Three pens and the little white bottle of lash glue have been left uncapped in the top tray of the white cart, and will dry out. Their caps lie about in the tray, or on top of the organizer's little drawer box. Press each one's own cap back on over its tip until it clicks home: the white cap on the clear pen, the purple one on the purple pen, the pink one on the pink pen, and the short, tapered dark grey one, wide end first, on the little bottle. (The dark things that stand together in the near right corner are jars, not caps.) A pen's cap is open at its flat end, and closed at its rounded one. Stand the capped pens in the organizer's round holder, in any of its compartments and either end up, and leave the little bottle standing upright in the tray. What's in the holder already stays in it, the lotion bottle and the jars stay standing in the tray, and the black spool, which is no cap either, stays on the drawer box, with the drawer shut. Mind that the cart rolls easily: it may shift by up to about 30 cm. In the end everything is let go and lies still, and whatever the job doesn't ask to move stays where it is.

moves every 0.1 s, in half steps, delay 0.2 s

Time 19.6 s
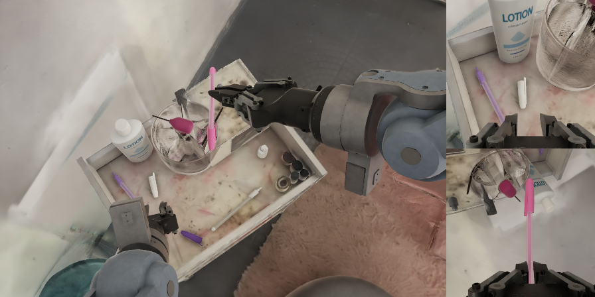C574 R495639314425552541436459435007e593522295 L467702283492587548598498521027e451559201

R447534480534500496494 L498498506
R450540469534498496494e462628524 L500498504
R460550465534498494494e438608504 L500498504
R460552463535500492494 L502498504
R464552470535500490494 L502498504
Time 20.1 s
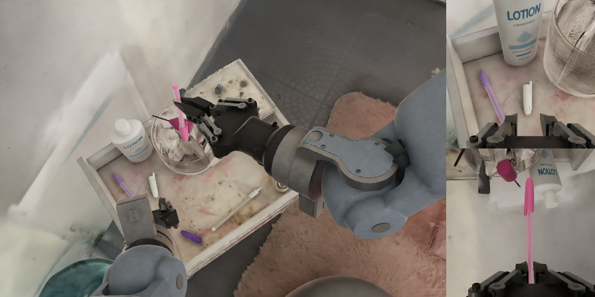C574 R482644311425539554437485424007e590549304 L466705285489586549597499524027e452564203

R468554472537500490494e412574466
R487552487520500493494e465574484
R500550494
R506546506
R504558500e520570499
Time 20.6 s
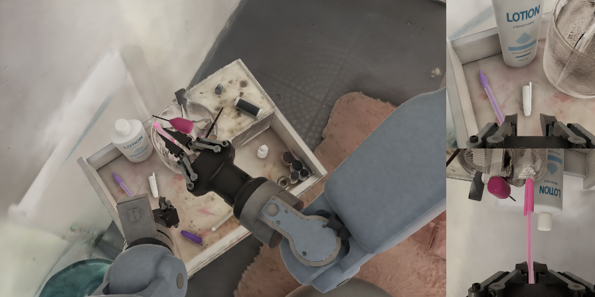C574 R475656305427529563437508423007e573567299 L466705286488586549597499524027e452564203

R506572498e526586498
R512578503
R508560503
R504552498e521562491
R502546498e529564492
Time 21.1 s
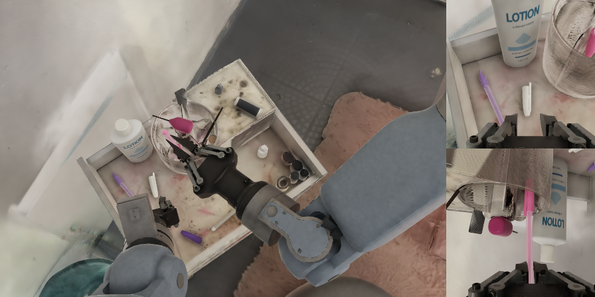C574 R477669306428529563437508423007e577580299 L466705286488586549597499524027e452564203

R510550501
R504536500
R500526498
R500518496e511524493
R500516496e504520494
